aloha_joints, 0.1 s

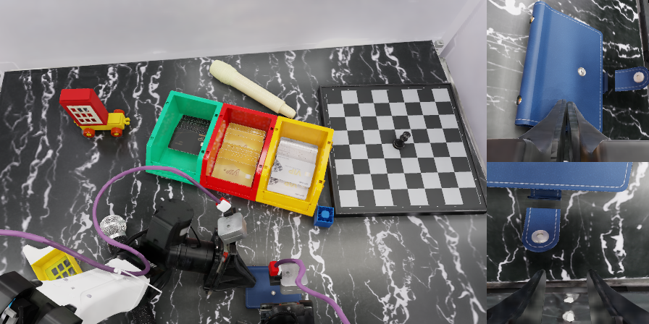R joints 71 87 49 -47 17 71, 100 -74 37, 31 -1 -95, -1 -100 1, 33. L joints -35 111 42 29 61 0, 210 -21 32, -19 -93 -31, -83 -2 55, 0. Camera 133 -8 753, 40 -2 -91, -7 -100 -1
[-0.615, 1.934, 0.730, 0.512, 1.058, 0.001, 0.00, 1.240, 1.511, 0.857, -0.813, 0.295, 1.231, 0.37]

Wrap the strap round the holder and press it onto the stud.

[-0.620, 1.945, 0.724, 0.496, 1.026, 0.006, 0.00, 1.208, 1.499, 0.847, -0.772, 0.448, 1.221, 0.38]
